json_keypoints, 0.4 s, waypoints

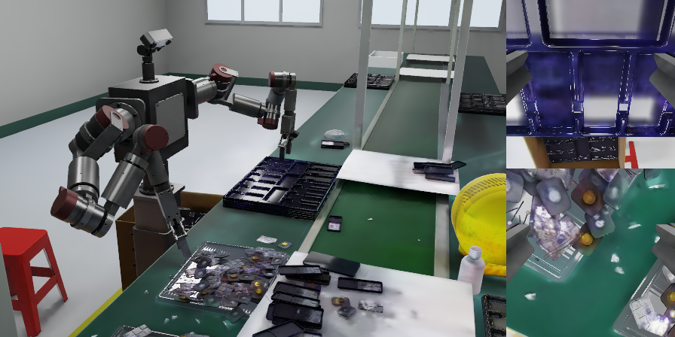R 318 -476 93, 32 -2 -95, 60 -77 22, 83. L 331 465 83, -7 -1 -100, -1 -100 1, 82. Camera 937 -1617 820, -32 88 -34, 94 34 0
{"right": {"points": [280.1, -473.9, 206.6, 287.0, -436.8, 81.7, 348.8, -515.7, 103.9]}, "left": {"points": [339.0, 466.2, 202.4, 330.3, 414.5, 83.0, 331.3, 516.4, 82.3]}}

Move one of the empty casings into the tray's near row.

{"right": {"points": [279.9, -473.9, 206.6, 287.1, -436.8, 81.6, 348.8, -515.7, 103.9]}, "left": {"points": [400.1, 463.6, 178.1, 379.2, 409.1, 61.5, 382.3, 510.9, 57.9]}}
